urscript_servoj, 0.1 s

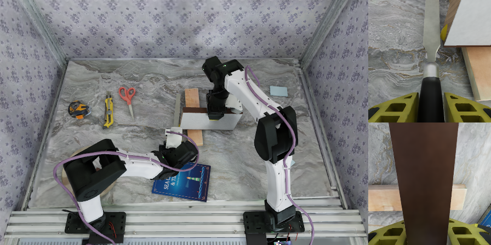R joints 25 121 111 -76 -7 113, 373 -104 127, -1 13 -99, -100 -4 1, 22. L joints -60 104 45 4 -40 -43, 288 38 44, 78 -4 -62, -5 -100 0, 21. Camera -144 3 971, 49 0 -87, 0 -100 0
servoj([0.4302, 2.1185, 1.9354, -1.3345, -0.1210, 1.9748]) # right
rq_move(195) # right
servoj([-1.0531, 1.8095, 0.7879, 0.0696, -0.7056, -0.7439]) # left
rq_move(199) # left

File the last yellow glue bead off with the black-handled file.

servoj([0.4314, 2.1423, 1.9369, -1.3109, -0.1211, 1.9721]) # right
rq_move(255) # right
servoj([-1.1113, 1.8265, 0.8039, 0.0329, -0.7219, -0.7804]) # left
rq_move(255) # left
